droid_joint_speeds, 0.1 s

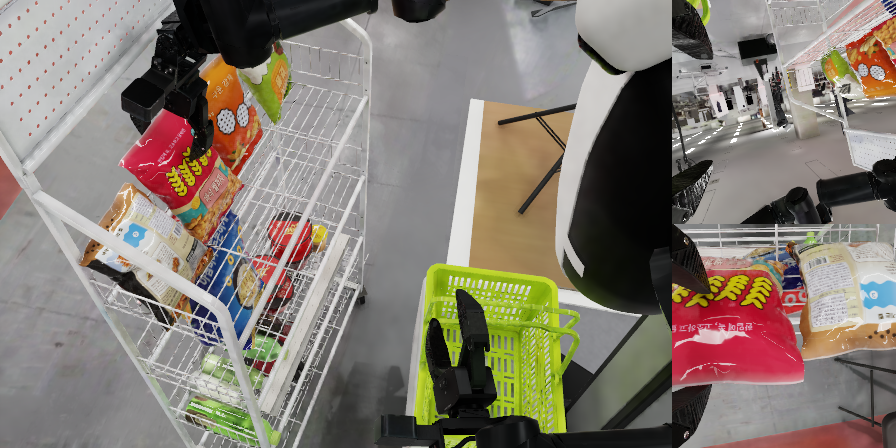R joints -82 -14 82 -41 -4 37 59, 693 -189 168, 30 7 -95, 93 -23 28, 85. L joints 25 1 16 -122 14 81 -88, 201 41 157, 21 -97 8, -25 3 97, 96. Camera 302 509 923, 8 -60 -79, -99 -13 0

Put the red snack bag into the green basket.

[-0.04, -0.15, 0.00, -0.34, 0.00, 0.22, 0.08, 0.28, 0.00, 0.00, 0.00, 0.00, 0.00, 0.00, 0.00, 0.00]
